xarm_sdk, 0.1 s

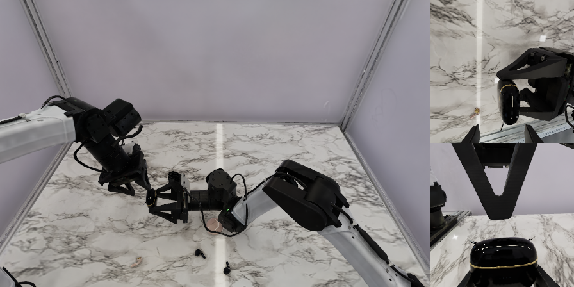R 262 149 96, -11 99 7, 99 11 -1, 53. L 258 178 158, 3 -33 -95, 11 -94 33, 43. Camera -158 -6 673, 75 -1 -66, 0 -100 2
right.set_servo_cartesian([261.9, 149.0, 95.7, -9.3, -85.7, -74.5])
right.set_gripper_position(483)
left.set_servo_cartesian([257.9, 178.4, 157.8, 160.9, 0.4, 6.6])
left.set_gripper_position(395)

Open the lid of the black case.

right.set_gripper_position(382)
left.set_servo_cartesian([257.0, 179.8, 157.0, 161.3, 1.0, 6.9])
left.set_gripper_position(389)
